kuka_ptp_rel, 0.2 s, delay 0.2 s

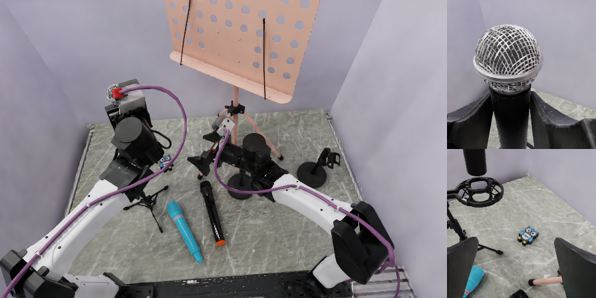R joints 35 90 61 28 -24 0, 362 34 298, 51 86 0, 86 -51 0, 87. L joints -35 82 79 15 -63 16, 400 221 436, 87 48 9, 49 -87 -10, 38. Camera -84 -25 924, 57 -2 -82, -6 -100 -2

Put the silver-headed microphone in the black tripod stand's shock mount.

L: PTP_REL {A1 -0.09, A2 -0.08, A3 -0.92, A4 0.76, A5 -0.21, A6 0.05}
L: GRIP(0.0)
